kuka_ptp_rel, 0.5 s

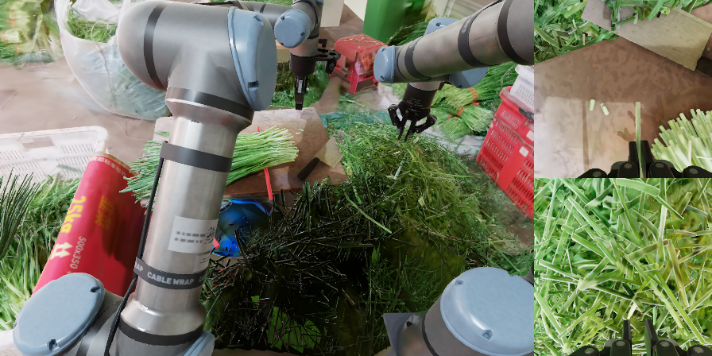R joints -86 -108 -104 -58 90 38, 570 -400 96, -1 0 -100, -57 -82 0, 15. L joints -111 -133 -59 -79 90 79, 675 -92 139, 0 0 -100, -98 18 0, 7. Camera -188 23 658, 72 -1 -69, -1 -100 0

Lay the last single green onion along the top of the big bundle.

R: GRIP(14.7)
L: PTP_REL {A1 8.93, A2 10.35, A3 -22.72, A4 12.85, A5 -2.79, A6 -2.35}
L: GRIP(6.2)
